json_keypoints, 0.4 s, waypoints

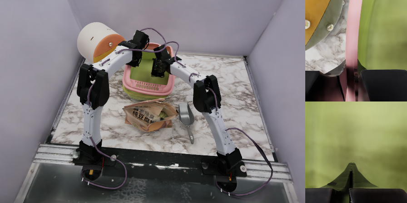R 507 64 54, 56 36 -75, 14 -93 -35, 0. L 494 199 149, 65 29 -70, 3 -94 -35, 11. Camera -184 27 827, 54 3 -84, 7 -100 1
{"right": {"points": [439.2, 21.0, 143.9, 505.2, 73.4, 57.9, 507.9, 54.8, 51.0]}, "left": {"points": [416.6, 164.9, 233.2, 494.9, 184.8, 143.1, 494.0, 213.6, 154.0]}}

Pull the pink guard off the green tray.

{"right": {"points": [449.2, -41.1, 296.3, 535.1, 22.4, 238.9, 540.3, -8.5, 223.2]}, "left": {"points": [416.4, 163.6, 236.2, 494.7, 187.9, 148.0, 494.2, 206.6, 155.0]}}
